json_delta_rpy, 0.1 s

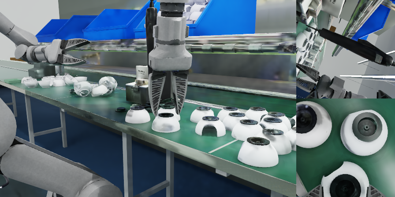R 420 -250 54, 9 15 -98, 87 -50 0, 53. L 430 188 201, 30 -95 5, 38 17 91, 69. Camera -73 -722 224, 66 73 -20, 74 -67 -1

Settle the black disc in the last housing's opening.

{"right": {"grip": 0.45}}
